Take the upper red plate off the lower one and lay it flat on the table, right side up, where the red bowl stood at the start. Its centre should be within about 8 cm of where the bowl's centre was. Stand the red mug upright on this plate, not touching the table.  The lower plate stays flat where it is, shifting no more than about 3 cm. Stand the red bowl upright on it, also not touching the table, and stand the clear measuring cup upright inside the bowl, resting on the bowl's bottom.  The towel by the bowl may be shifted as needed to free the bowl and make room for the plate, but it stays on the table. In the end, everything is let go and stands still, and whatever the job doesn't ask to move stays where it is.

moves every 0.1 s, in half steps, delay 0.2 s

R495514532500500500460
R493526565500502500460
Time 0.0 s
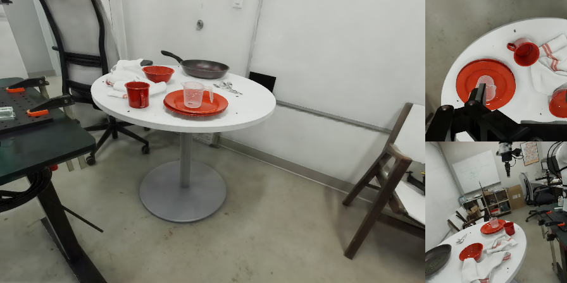C532 R436485412507599515425496566087e330401340

R486548617500504500460
R482564658501504502460
R480576684499506503460
R482584694499506503460
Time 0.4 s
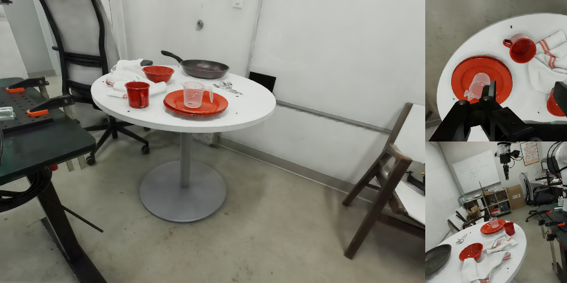C532 R434489424509598515425496566058e335399344

R484584697499508503467
R489582701501508504477
R492580702499508506486
R494580705499508506495
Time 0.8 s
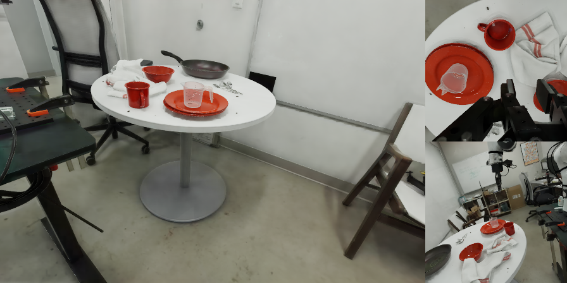C532 R429500447509598515426497567026e346395357

R494582708501508504500
R493584711501508504500
R492586712501508504500
R493586711501508504500
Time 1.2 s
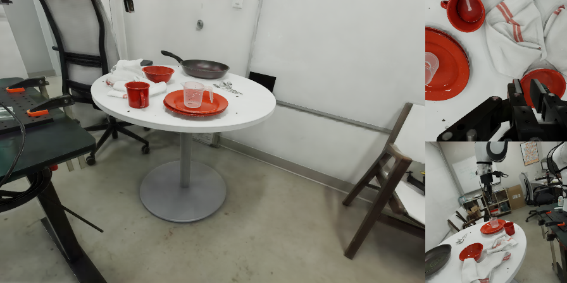C532 R425512478509599515427496569016e360396380

R496586711501508502500
R498588710500508500500
R498592710500508500500
R497596709500508500500
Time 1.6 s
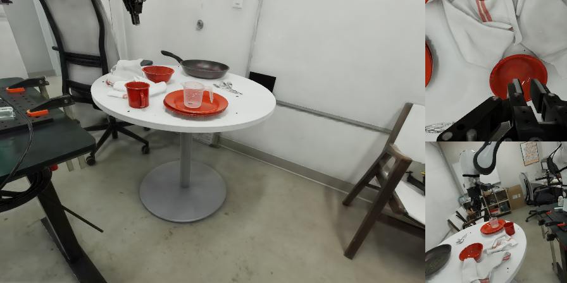C532 R422524505507599515429494571016e370405402

R496606704499506498500
R497614699497506499500
R500628678496506498500
R502638659496506498500
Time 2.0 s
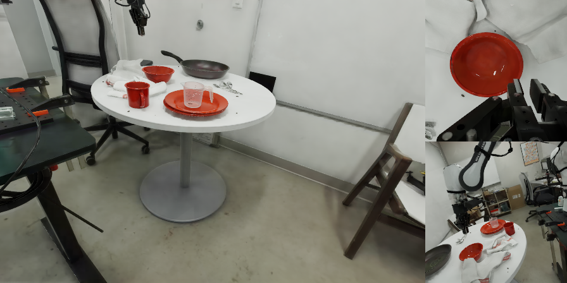C532 R419535529507598517431492572016e375419420

R511632615496504498500
R516618575496504498500
R520576544497504495500
R520536527497504495500
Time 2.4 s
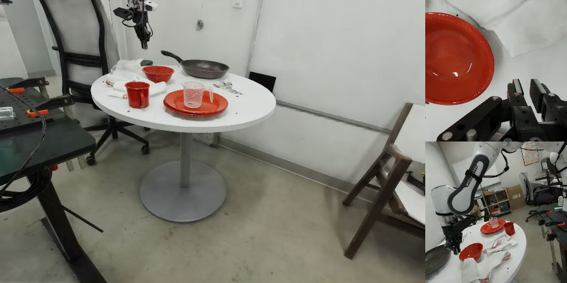C532 R416557550505599516432492573016e378441436

R516506521498502494500
R513492516
R509492511
R508496504495502496500
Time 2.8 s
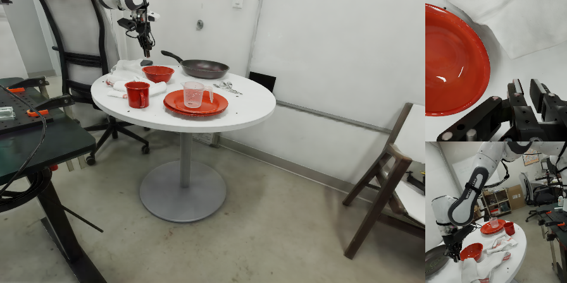C532 R417562552506598517432491573016e378449439

R505500504
R504504502
R504504502
R503504501
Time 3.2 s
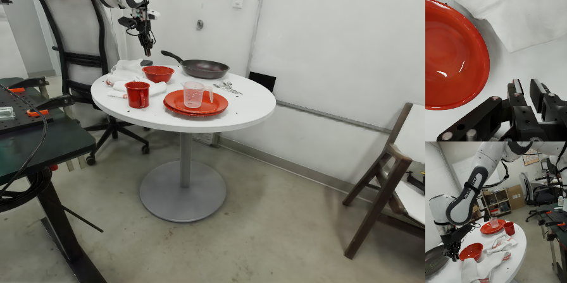C532 R418561553507599515433494574016e378450440

hold
hold
hold
hold
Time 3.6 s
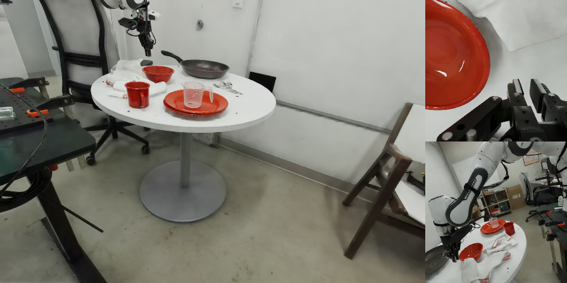C532 R419562553508599515433494574016e378451440

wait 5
R488524493
R478548488
R456550469
R438542457
R428524445
R423504434
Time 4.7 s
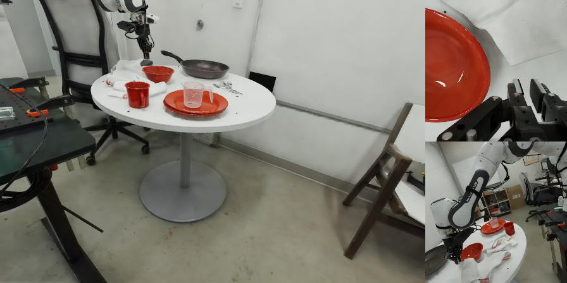C532 R414568551507599513433495574016e377450440

R422486422
R424478414
R430476412
R435480416
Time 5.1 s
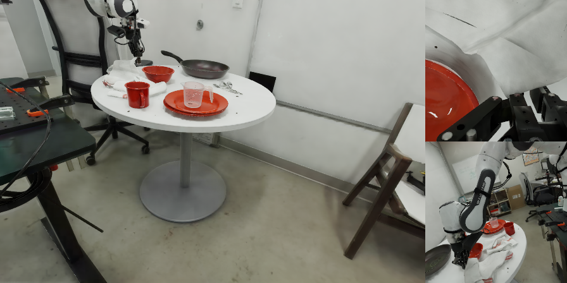C532 R403571545507599514433494574016e373445439

R471472435496492493500
R508462454489484488500
R551460476478470478500
R579462486465458473500
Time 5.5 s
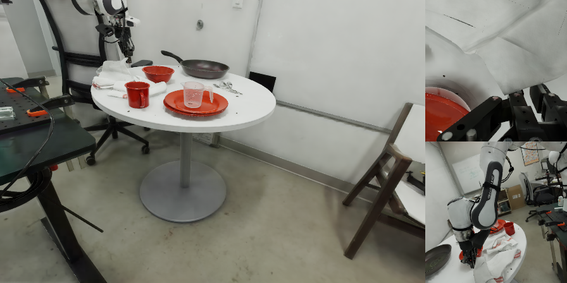C532 R397569537508599512431497572016e369437437

R590480498457446468500
R590498510454440466500
R577522519458446470500
R562538521463452474500
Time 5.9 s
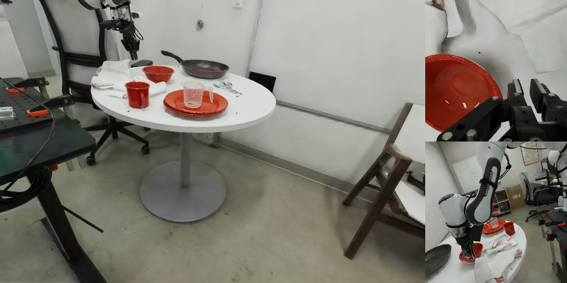C532 R408564533520598498420518558016e368437437

R539538522475466483500
R522528519484478491500
R511516517492486496500
R506506513496490498500
